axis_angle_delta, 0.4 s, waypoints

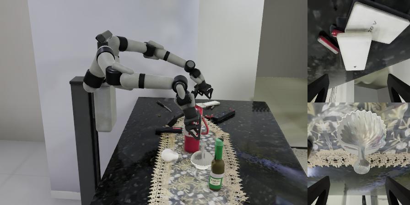R 499 -415 166, 34 -2 -94, 5 100 -1, 65. L 577 376 79, 32 38 -87, -70 72 5, 69. Camera 438 -1755 800, -9 93 -34, 100 10 0

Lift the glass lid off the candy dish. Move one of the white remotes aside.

right position: 0.7 0.4 -0.7; rotation: 0.81 -0.55 0.20 0.5; gripper: 6.6
left position: 0.1 -0.5 -1.5; rotation: -0.34 0.32 -0.88 1.7; gripper: 7.0
